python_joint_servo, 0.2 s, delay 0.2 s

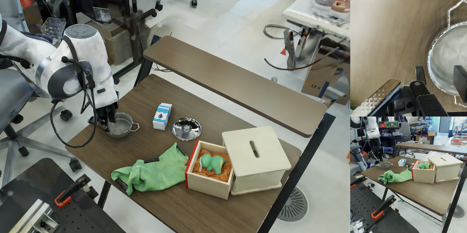R joints 58 32 -32 -125 32 151 68, 511 227 73, 3 1 -100, 91 41 3, 36. Camera 224 -341 805, 47 46 -76, 70 -72 0
arm.servo_j([1.014, 0.557, -0.561, -2.178, 0.554, 2.632, 1.186])
arm.gripper.move(0.036)

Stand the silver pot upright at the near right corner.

arm.servo_j([0.936, 0.668, -0.475, -2.128, 0.603, 2.671, 1.096])
